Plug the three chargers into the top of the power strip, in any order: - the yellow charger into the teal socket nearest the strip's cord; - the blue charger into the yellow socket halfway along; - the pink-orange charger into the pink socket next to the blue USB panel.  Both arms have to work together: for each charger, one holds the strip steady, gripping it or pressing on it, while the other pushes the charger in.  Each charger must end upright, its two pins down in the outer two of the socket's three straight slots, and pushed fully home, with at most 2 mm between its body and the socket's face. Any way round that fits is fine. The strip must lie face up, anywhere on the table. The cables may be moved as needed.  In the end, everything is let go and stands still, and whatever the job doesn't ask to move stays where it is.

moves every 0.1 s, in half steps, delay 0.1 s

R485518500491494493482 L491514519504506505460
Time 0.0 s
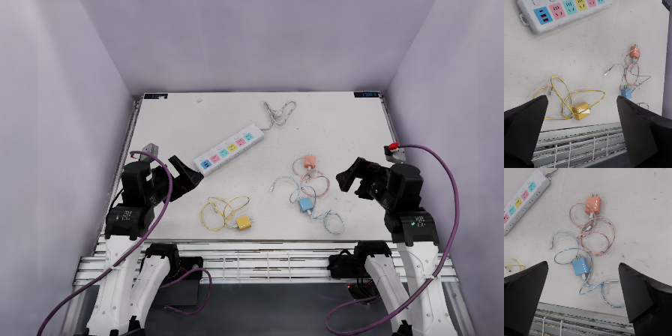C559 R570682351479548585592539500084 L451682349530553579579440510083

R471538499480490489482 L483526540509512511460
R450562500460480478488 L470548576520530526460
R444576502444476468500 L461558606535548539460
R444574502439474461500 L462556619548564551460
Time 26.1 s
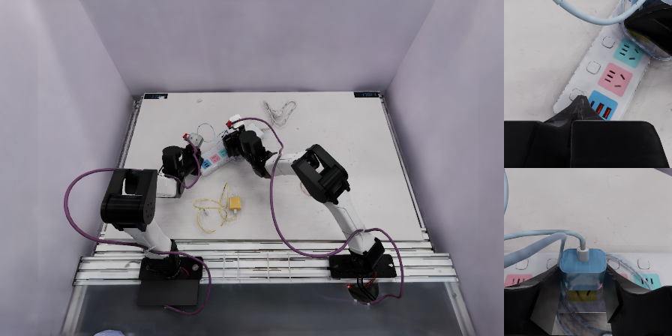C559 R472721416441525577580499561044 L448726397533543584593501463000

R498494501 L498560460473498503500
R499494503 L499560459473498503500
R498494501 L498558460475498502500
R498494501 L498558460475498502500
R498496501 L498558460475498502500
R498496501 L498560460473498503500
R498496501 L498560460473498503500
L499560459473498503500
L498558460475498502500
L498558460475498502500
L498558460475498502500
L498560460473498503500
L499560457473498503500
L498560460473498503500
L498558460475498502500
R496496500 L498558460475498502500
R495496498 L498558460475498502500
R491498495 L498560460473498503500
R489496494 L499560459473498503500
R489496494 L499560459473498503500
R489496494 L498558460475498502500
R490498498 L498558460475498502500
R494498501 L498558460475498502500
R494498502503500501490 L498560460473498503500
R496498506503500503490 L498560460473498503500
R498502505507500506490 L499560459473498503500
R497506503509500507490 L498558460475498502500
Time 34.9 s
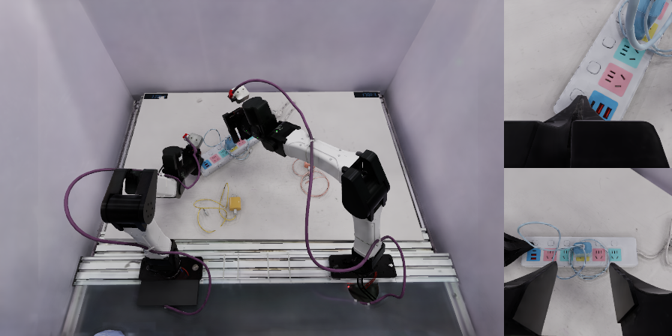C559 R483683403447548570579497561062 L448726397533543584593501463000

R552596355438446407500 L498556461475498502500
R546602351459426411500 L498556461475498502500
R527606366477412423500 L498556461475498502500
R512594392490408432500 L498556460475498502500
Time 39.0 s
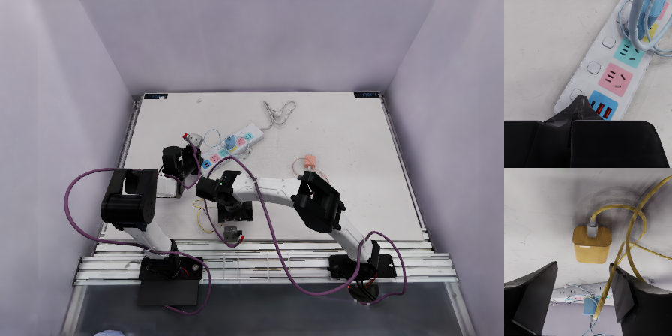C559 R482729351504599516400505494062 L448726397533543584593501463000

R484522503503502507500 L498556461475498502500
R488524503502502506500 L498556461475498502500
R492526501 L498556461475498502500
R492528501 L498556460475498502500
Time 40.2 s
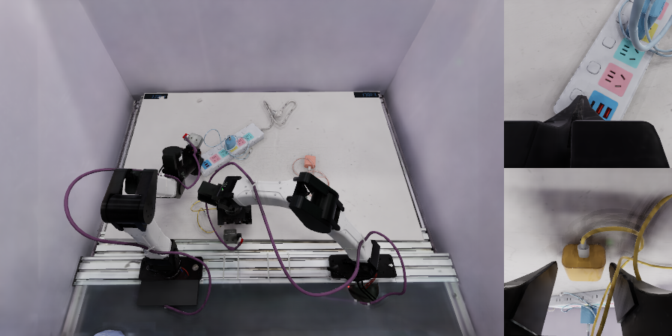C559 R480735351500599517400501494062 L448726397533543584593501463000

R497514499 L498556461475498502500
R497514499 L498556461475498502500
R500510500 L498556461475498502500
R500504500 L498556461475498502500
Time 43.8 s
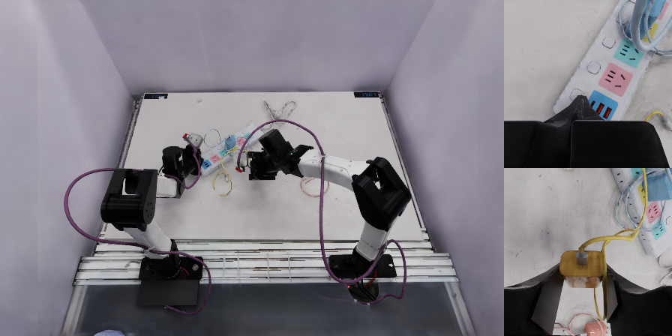C559 R500715377442576529493459591042 L448726397533543584593501463000

R476402611496580591490 L498556461475498502500
R478406619497584589490 L498556461475498502500
R477420632496586587490 L498556461475498502500
R479440642493586584490 L498556460475498502500
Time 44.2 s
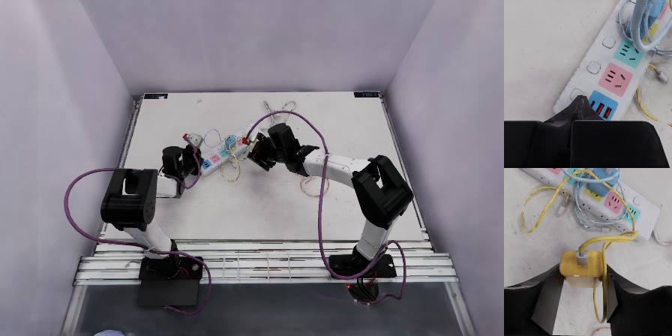C559 R499709390435556552547475585042 L448726397533543584593501463000

R467460665496568567490 L498556461475498502500
R455452692506550554490 L498556461475498502500
R445442685518530542490 L498556461475498502500
R448448656523518532490 L498556460475498502500
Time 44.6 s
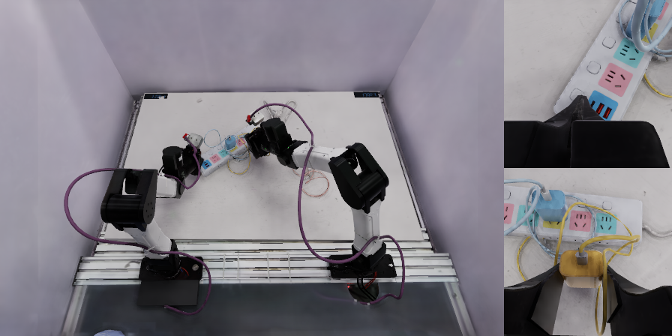C559 R495716410444550566575496566042 L448726397533543584593501463000

R460458604521508524490 L498556461475498502500
R466460576521504517490 L498556461475498502500
R477450553520502515490 L498556460475498502500
R483436547520502515490 L498556461475498502500
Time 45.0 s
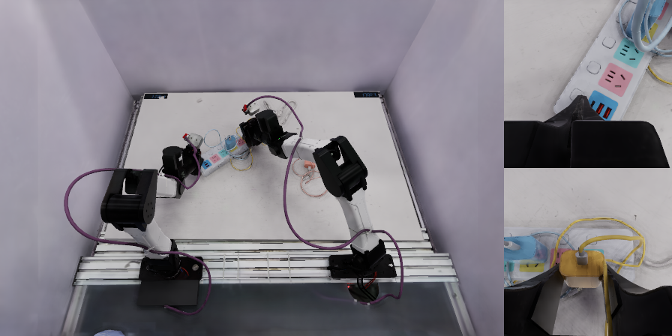C559 R491720422445547569578500563042 L448726397533543584593501463000

R487428541522502516490 L498556461475498502500
R488430538520502515490 L498556461475498502500
R490432537520502515490 L498556461475498502500
R490432537520502515490 L498556461475498502500
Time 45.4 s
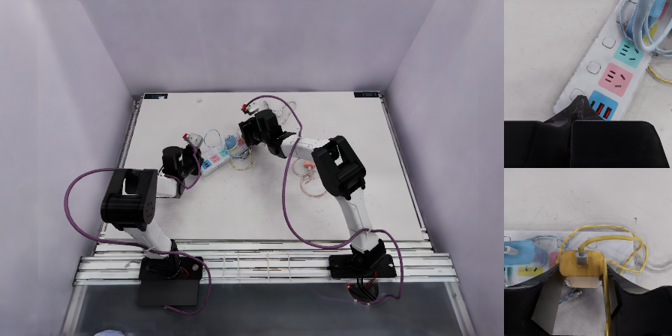C559 R490720423445546569578500563042 L448726397533543584593501463000

R491436534519502514490 L498556461475498502500
R495450528516502511490 L498556461475498502500
R496470517509500507490 L498556461475498502500
R498484505506500504490 L498556461475498502500
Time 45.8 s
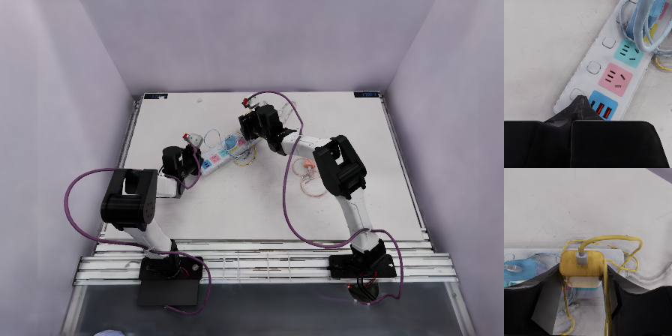C559 R489713427443538573579500562042 L448726397533543584593501463000

R497494499 L498556461475498502500
L498556461475498502500
R500502496 L498556461475498502500
R500504496 L498556461475498502500
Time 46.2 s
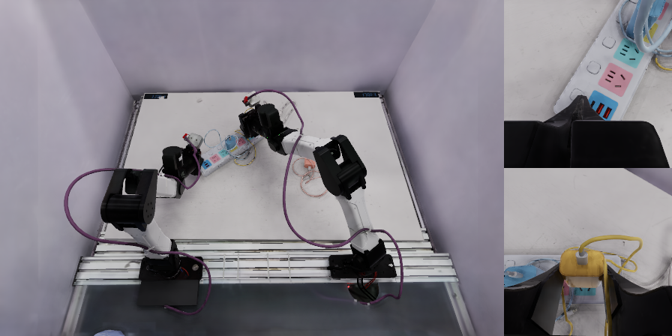C559 R489712428443535574579500561042 L448726397533543584593501463000

R500506496 L498556460475498502500
R500506496 L498556461475498502500
R500506496 L498556461475498502500
R500506496 L498556460475498502500
R500506496 L498556461475498502500
R500506496 L498556461475498502500
R503506497 L498556461475498502500
R503504497 L498556461475498502500
R503504497 L498556461475498502500
R501506497 L498556461475498502500
R501504497 L498556461475498502500
L498556460475498502500
L498556461475498502500
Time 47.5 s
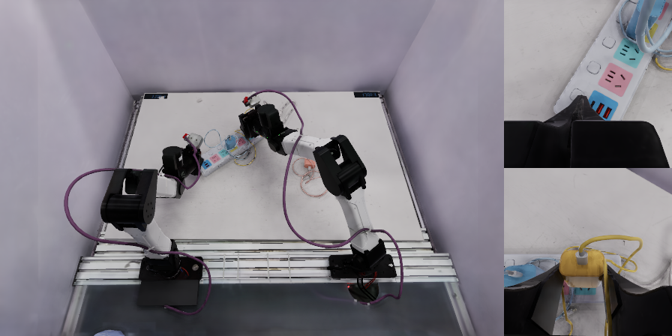C559 R489712428443536574579500561042 L448726397533543584593501463000

L498556461475498502500
L498556461475498502500
L498556461475498502500
R501508502500498500490 L498556461475498502500
R501518502499496503490 L498556461475498502500
R499528503 L498556461475498502500
R497536503 L498556461475498502500
R491538504 L498556461475498502500
R487542501 L498556461475498502500
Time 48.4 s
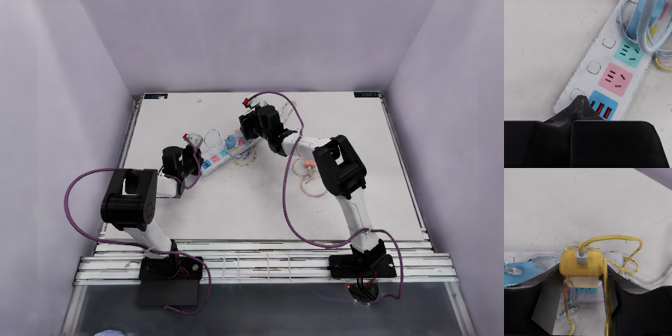C559 R489714428442536573578500562042 L448726397533543584593501463000

R482538495 L498556461475498502500
R478528490 L498556461475498502500
R477520488 L498556461475498502500
R472516486 L498556461475498502500
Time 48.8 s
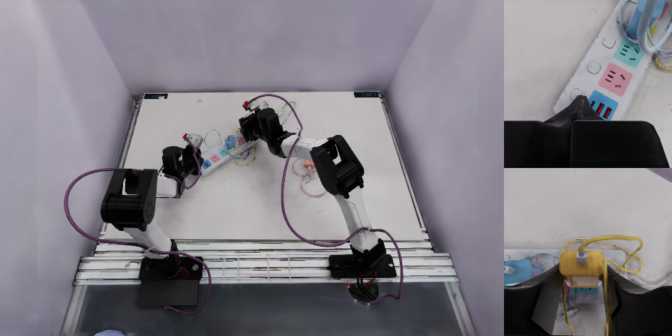C559 R488717427442536573578500562042 L448726397533543584593501463000

R482518493 L498556461475498502500
R494518501 L498556461475498502500
R507518510 L498556461475498502500
R513518514 L498556461475498502500
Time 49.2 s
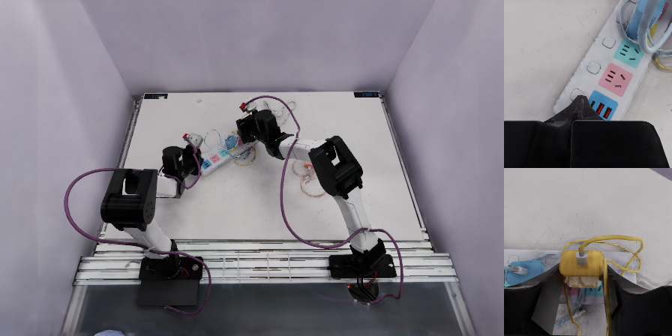C559 R486717426441536572577500563042 L448726397533543584593501463000

R513520514 L498556461475498502500
R516520517 L498556461475498502500
R519522518 L498556461475498502500
R513524516 L498556461475498502500
R507524510 L498556460475498502500
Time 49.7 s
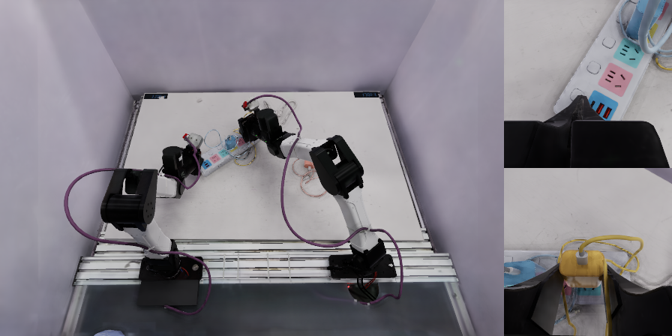C559 R488716428442535573578500562042 L448726397533543584593501463000

R502524506 L498556461475498502500
R500522504 L498556461475498502500
R500522504 L498556461475498502500
R500522504 L498556460475498502500
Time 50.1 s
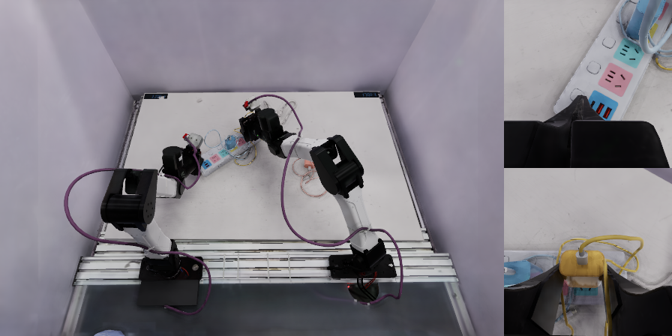C559 R488717428442535573578500562042 L448726397533543584593501463000

R502520504 L498556460475498502500
R502514504 L498556461475498502500
R502504504 L498556461475498502500
L498556461475498502500
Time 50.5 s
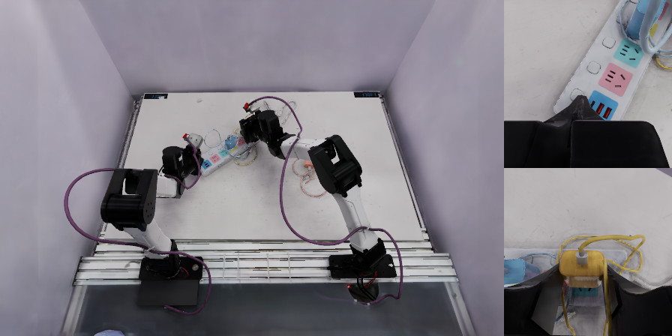C559 R488720428441536573578501563042 L448726397533543584593501463000

L498556461475498502500
L498556461475498502500
R501498502 L498556461475498502500
R502500506 L498556460475498502500
R505500507 L498556461475498502500
R506500508 L498556461475498502500
R501498506 L498556460475498502500
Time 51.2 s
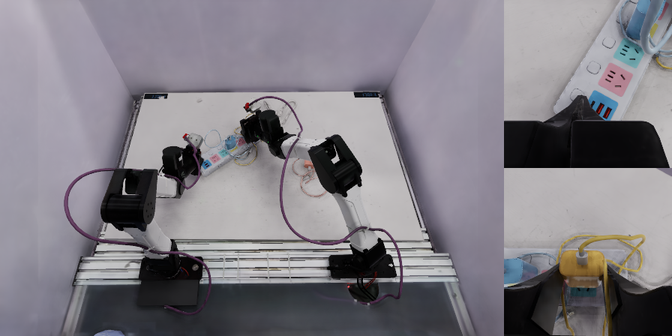C559 R489720429441536573578501563042 L448726397533543584593501463000

R495498504 L498556461475498502500
R492496501503498501490 L498556461475498502500
R489498500505498502490 L498556461475498502500
R489500500509498505490 L498556461475498502500
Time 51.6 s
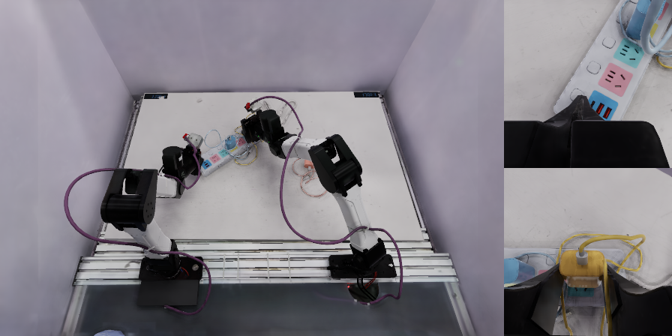C559 R490720429441536573578501562042 L448726397533543584593501463000

R490504498509500507490 L498556461475498502500
R493506494509500505490 L498556461475498502500
R494508492 L498556461475498502500
R497508493 L498556461475498502500
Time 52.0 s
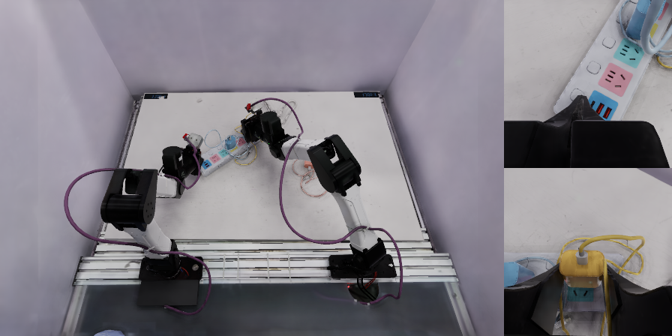C559 R489720430440531574578501563042 L448726397533543584593501463000

R498508494 L498556461475498502500
R499510494 L498556461475498502500
R499512494 L498556461475498502500
R499512494 L498556461475498502500
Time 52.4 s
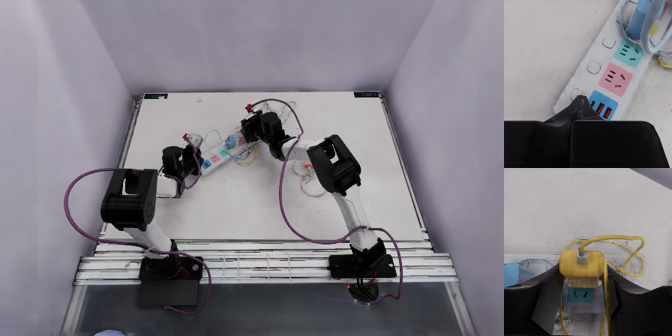C559 R489719430440529575578501563042 L448726397533543584593501463000

R499510494 L498556461475498502500
R498508494 L498556461475498502500
R498508496 L498556461475498502500
R497506497 L498556461475498502500
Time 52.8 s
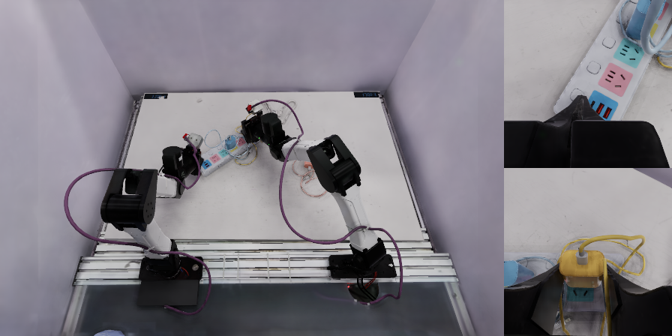C559 R489720430440529575578501562042 L448726397533543584593501463000

R497506497 L498556461475498502500
R498506496 L498556461475498502500
R498506496 L498556461475498502500
R498506496 L498556461475498502500
R499506498 L498556461475498502500
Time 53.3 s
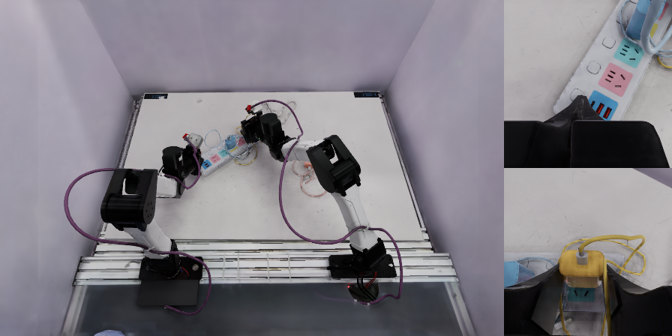C559 R489720430440529575578500562042 L448726397533543584593501463000

R499506498 L498556461475498502500
R499506498 L498556461475498502500
R499506498 L498556461475498502500
R499504498 L498556460475498502500
R499504498 L498556461475498502500
R501504497 L498556460475498502500
R499504498 L498556460475498502500
R499504498 L498556461475498502500
R501504497 L498556461475498502500
R502484495493498494490 L498556461475498502500
R503464492488498492490 L498556461475498502500
R500464491488500492490 L498556461475498502500
R499466487491500493490 L498556461475498502500
R499476487496500495490 L498556461475498502500
R500486489 L498556461475498502500
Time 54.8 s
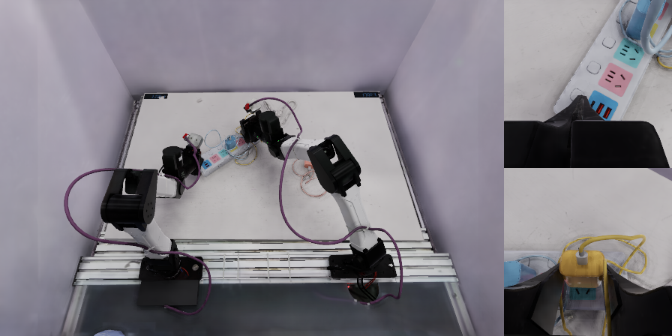C559 R488721429441534573578501562042 L448726397533543584593501463000

R498484494 L498556461475498502500
R496490491 L498556460475498502500
R493490490 L498556460475498502500
R490488487 L498556461475498502500
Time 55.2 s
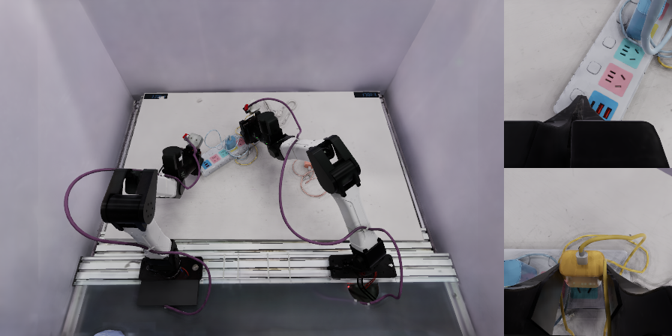C559 R488721429442535574579500562042 L448726397533543584593501463000

R493488490 L498556461475498502500
R496488495 L498556461475498502500
R498490496 L498556461475498502500
R500490500502496504490 L498556461475498502500
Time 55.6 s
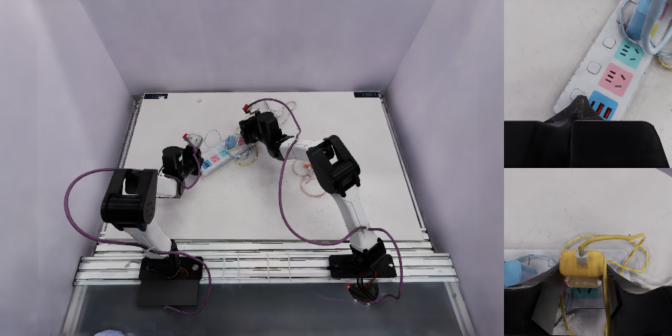C559 R488721429443535574579500561042 L448726397533543584593501463000

R502494499505496507490 L498556461475498502500
R502496499508496509490 L498556461475498502500
R502496499508496509490 L498556461475498502500
R503496501505496507490 L498556461475498502500
R501494502502496506490 L498556461475498502500
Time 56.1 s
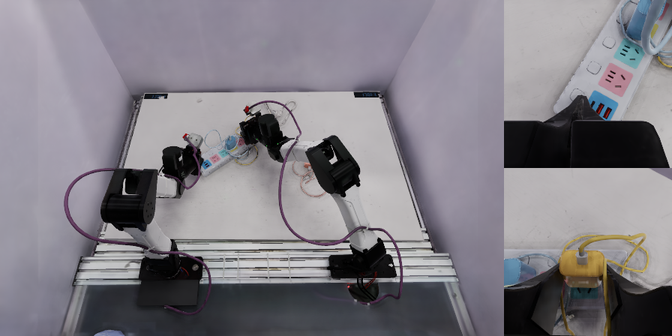C559 R488721428442532575579499561042 L448726397533543584593501463000

R501492502502496506490 L498556461475498502500
R501490502502496506490 L498556460475498502500
R501490502502496506490 L498556461475498502500
R501490502 L498556461475498502500
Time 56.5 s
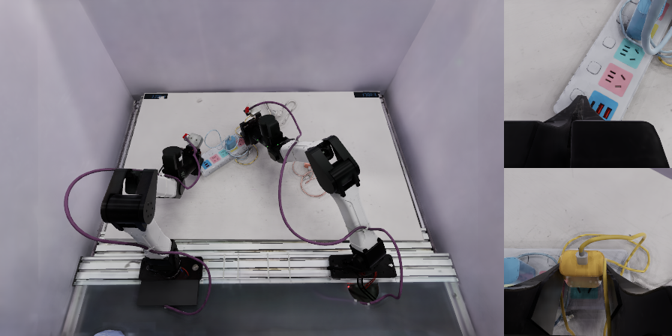C559 R489722428442532575579499562042 L448726397533543584593501463000

R500490500 L498556461475498502500
R498490501 L498556460475498502500
R498490501 L498556461475498502500
R501492502 L498556461475498502500
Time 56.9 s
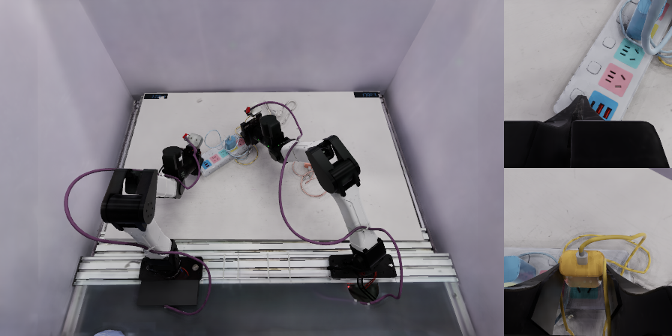C559 R489722428440531574578500563042 L448726397533543584593501463000

R501492502 L498556461475498502500
R501492502 L498556460475498502500
R498492501 L498556460475498502500
R498492501 L498556460475498502500
R499492503 L498556460475498502500
R501492502 L498556461475498502500
R501492502 L498556461475498502500
R501492502 L498556461475498502500
R501492502 L498556461475498502500
R501492502 L498556461475498502500
R498492501 L498556461475498502500
R498494501 L498556461475498502500
R499492503 L498556460475498502500
R501494502 L498556461475498502500
R506520493504502505490 L498556461475498502500
R511546486509502507490 L498556461475498502500
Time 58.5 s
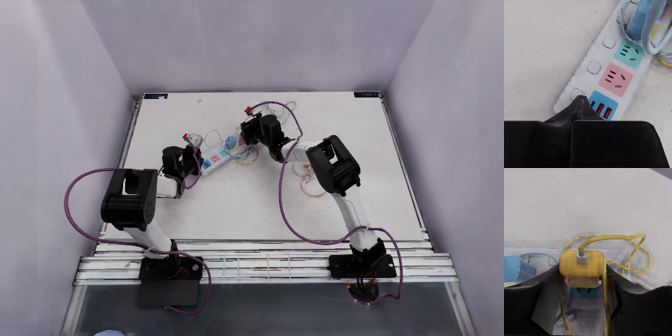C559 R489722428440530574578500563042 L448726397533543584593501463000

R519588474501502502490 L498556461475498502500
R524628465486502493490 L498556461475498502500
R533672455470502480490 L498556460474498505500
R542708440456500469490 L498556460474498505500
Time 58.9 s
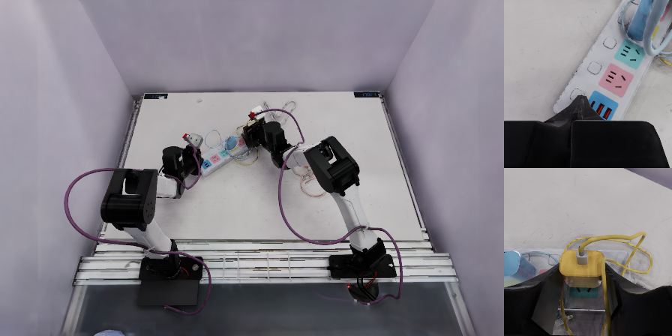C559 R490722427439520576578500562042 L448726397533543584593501464000

R555746421441500460490 L498556460474498505500
R567784403431500452490 L498556460475498502500
R565772408431500452490 L498556460475500502500
R560762413432500453490 L498556460473500503500
